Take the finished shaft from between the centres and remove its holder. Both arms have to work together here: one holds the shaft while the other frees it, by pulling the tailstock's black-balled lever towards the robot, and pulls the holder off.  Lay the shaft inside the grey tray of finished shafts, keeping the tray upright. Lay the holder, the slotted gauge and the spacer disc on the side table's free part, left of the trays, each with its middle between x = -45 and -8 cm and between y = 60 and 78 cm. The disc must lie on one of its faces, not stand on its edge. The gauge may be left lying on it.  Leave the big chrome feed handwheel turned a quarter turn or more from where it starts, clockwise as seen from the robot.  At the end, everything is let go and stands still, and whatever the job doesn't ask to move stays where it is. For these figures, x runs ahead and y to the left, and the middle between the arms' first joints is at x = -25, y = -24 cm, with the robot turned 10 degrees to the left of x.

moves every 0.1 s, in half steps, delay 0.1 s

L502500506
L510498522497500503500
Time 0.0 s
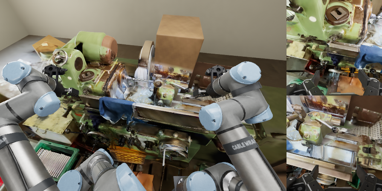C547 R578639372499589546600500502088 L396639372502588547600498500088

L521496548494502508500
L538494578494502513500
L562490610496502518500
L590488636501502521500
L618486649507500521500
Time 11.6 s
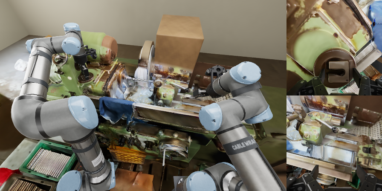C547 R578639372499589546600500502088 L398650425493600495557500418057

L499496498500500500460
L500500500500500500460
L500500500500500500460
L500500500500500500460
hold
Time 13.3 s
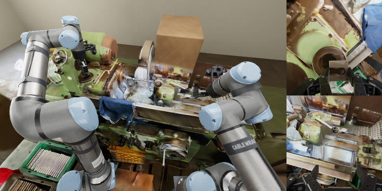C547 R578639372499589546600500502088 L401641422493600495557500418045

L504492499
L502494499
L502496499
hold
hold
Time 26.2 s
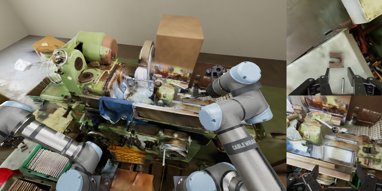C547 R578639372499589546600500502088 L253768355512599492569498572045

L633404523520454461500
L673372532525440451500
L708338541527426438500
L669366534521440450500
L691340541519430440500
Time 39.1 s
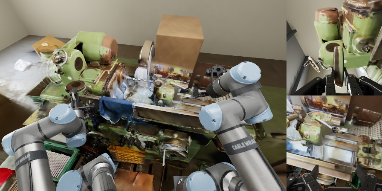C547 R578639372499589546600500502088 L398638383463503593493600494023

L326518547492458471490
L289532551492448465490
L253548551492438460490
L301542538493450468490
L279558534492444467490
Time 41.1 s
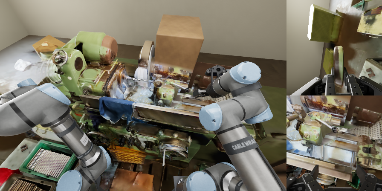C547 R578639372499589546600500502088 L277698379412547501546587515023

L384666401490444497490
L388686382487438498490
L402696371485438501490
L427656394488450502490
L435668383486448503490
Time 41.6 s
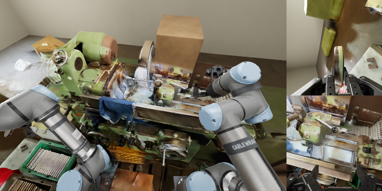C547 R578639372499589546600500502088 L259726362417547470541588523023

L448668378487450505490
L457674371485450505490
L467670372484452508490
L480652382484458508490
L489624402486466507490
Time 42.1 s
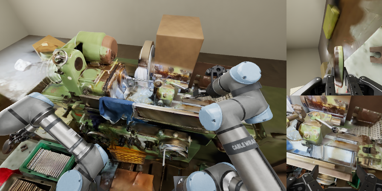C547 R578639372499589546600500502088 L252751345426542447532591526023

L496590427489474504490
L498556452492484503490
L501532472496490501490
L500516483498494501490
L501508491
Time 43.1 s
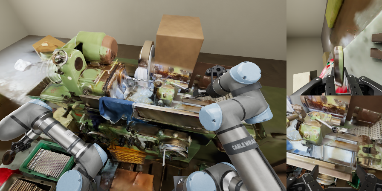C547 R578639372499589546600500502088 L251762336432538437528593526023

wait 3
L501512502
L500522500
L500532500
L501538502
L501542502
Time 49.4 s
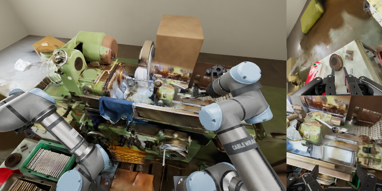C547 R578639372499589546600500502088 L272726365440574471543561567021

L627322601551498512500
L667292606561498510500
L629348575545498507500
L674314578557498505500
L636360556544498504500
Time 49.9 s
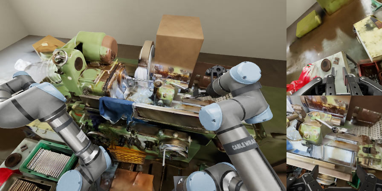C547 R578639372499589546600500502088 L293698380435576492538542582021

L688324559558498501500
L648366541544498499500
L704330536559500494500
L659372524545500495500
L715340513560500489500
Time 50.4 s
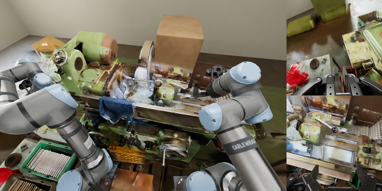C547 R578639372499589546600500502088 L319674388435575512538518591021

L667380505546500492500
L722354487559500486500
L673390486545502488500
L723370464557502480500
L764360436565504473500
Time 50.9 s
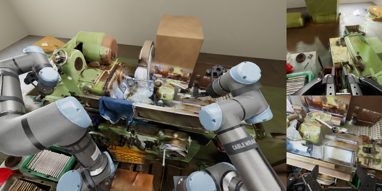C547 R578639372499589546600500502088 L348653388440573532538491592021

L719386442553504475500
L748384415559506469500
L681420430542504475500
L706418404548506468500
L725420376552508460500
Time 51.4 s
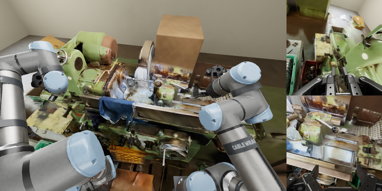C547 R578639372499589546600500502088 L382636378451568554537460584021

L682440396542508468500
L695444374544510461500
L694454357542512457500
L696462341543514453500
L689470333540514452500
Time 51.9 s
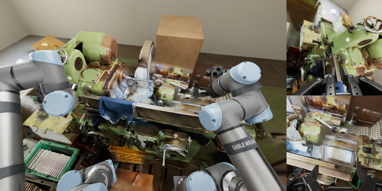C547 R578639372499589546600500502088 L412627359467561572530435570021

L668482339536514453500
L640492355530512458500
L609498381522510465500
L575500412515508476500
L546502444509506484500
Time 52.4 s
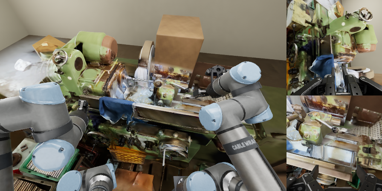C547 R578639372499589546600500502088 L435624337484554583518419556021

L527502467506504492500
L514502485
L506500494
hold
hold
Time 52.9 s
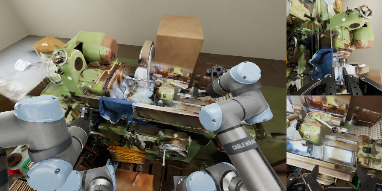C547 R578639372499589546600500502088 L438624333488552585516417553021

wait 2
L497498510
L495496534501500497500
L494490572501502497500
L495486623504506494500
L497486673506508494500
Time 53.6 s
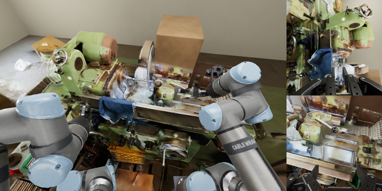C547 R578639372499589546600500502088 L438624338489552585515417553021

L507494723507510491500
L522510766507512491500
L524514717506510494500
L542534740506512492500
L565560761507512491500
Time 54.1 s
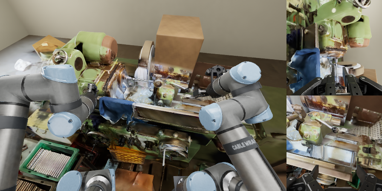C547 R578639372499589546600500502088 L439624371495549587514414550021

L558554711506510492500
L581580736507512489500
L605610749507512489500
L590594700507510491500
L614622714507512489500
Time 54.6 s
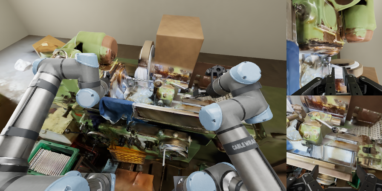C547 R578639372499589546600500502088 L450635406503547588513412546021

L590596653506508492500
L612624668505510490500
L633652672505512490500
L612626637504510492500
L626648636506510492500
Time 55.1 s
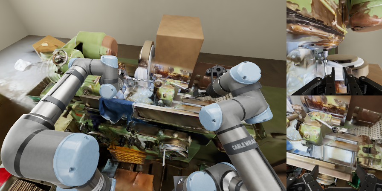C547 R578639372499589546600500502088 L466653432510544589511410543021

L631654624505510490500
L633660612505510490500
L623648595503508490500
L597618570502506493500
L567580544501504496500
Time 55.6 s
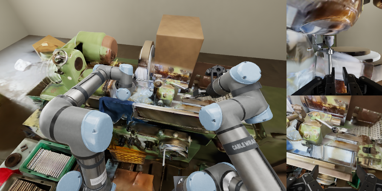C547 R578639372499589546600500502088 L484675449516541590508409541021

L540548524
L522526514
L511512507
L508506504
L505502502
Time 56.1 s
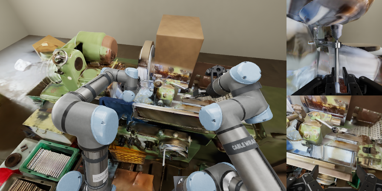C547 R578639372499589546600500502088 L489681452518541589508409541021

L504502501
hold
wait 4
R498502507499498498500
R496506525495490493500
R493514553493478486500
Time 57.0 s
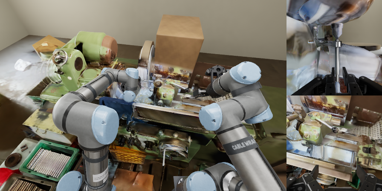C547 R578640373499589546600499502088 L489681452518541589508409540021

R490524586488464479500
R487538619484452472500
R487556644478440468500
R490574663475434466500
R492590670473430467500
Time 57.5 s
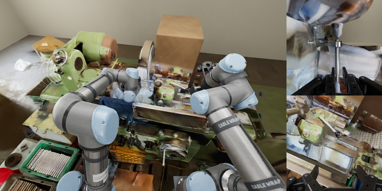C547 R576645388502592539596487525088 L489681452518541589508409540021

R498602668474430469500
R502606656476434474500
R504600632478442480500
R506580600482456485500
R504554566488472491500
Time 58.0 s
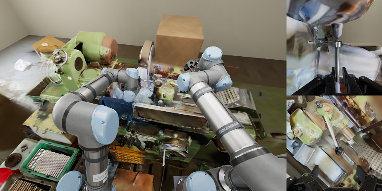C547 R576659411504596528580480557088 L489681452518541589508409540021

R503532539494484494500
R501516521497492497500
R501508510
R502504506
hold
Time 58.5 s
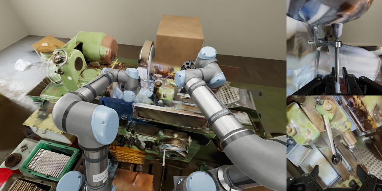C547 R576663416505597525575480563088 L489681452518541589508409540021

hold
hold
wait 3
R499510503500500500490 L501504510
R498520505500500500490 L502508516
R498522505500500500490 L502510518
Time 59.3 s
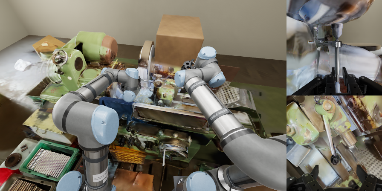C547 R577664416505597526575480563088 L489681452518541589508409540021

R498530507 L502512525
R498530507500500500485 L502514525
R498532507500500500489 L503514527
R499526504500500500489 L501512521
R499524504500500500479 L501510521
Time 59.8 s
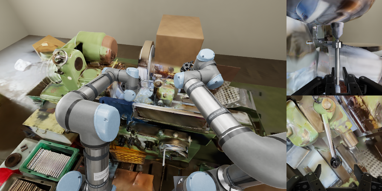C547 R576668418505597526575480563071 L490683456518541589508409540021

R499524504500500500485 L502510518
R499524504500500500490 L502508516
R500524506498500501490 L502508516
R499520504 L503508514
R499520504498500501490 L502508512
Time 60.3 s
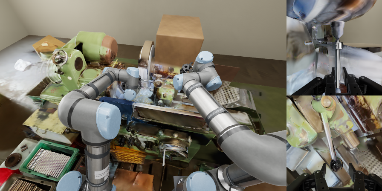C547 R576671419505597526575479563056 L490684458518541589508409540021

R499518503500500500490 L502506512
R499518503500500500489 L502506512
R499516503 L501506510
R499516503500500500495 L501506510
R499514503 L501506508
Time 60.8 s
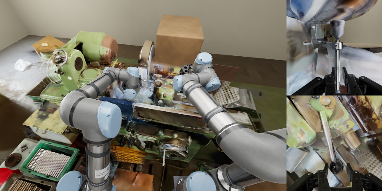C547 R576673419505596526575480563046 L490685459518541589508409540021

R499514503 L501506508
R499512503 L501506508
R498510501 L500504506
R500508500 L500504506
R499506498 L501504508
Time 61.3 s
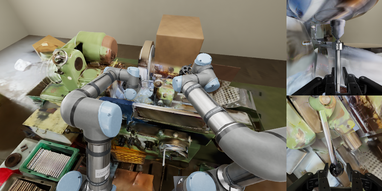C547 R576674420505596526575479563046 L490685460518541589508409540021

R499506498 L501506508
R499504498 L501506508
L501506508
L501506508
L501504508
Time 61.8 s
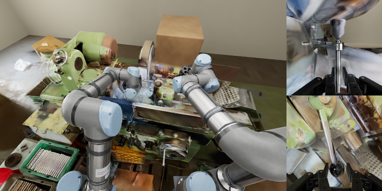C547 R576675420505597526575480563046 L490686462518541589508409540021

L501504508
L502504506
L501504504500500500495
L501504504500500500495
L501502502500500500495
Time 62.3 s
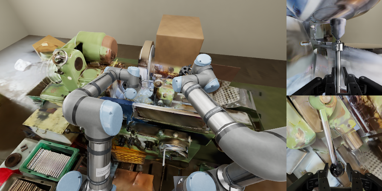C547 R576675419505597526575480563046 L491686462518541589508409540021

hold
hold
hold
hold
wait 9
L500500500500500500484
